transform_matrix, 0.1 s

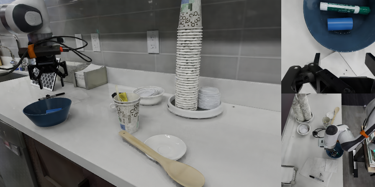R 519 192 122, 3 3 -100, -78 63 -1, 80. Camera 133 -573 341, 75 58 -33, 59 -80 -6
matrix: -0.630 -0.776 0.032 0.519 -0.775 0.631 0.029 0.192 -0.042 -0.007 -0.999 0.122; gripper: 0.080

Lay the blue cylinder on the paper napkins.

matrix: -0.511 -0.860 -0.001 0.483 -0.860 0.511 0.003 0.148 -0.002 0.003 -1.000 0.117
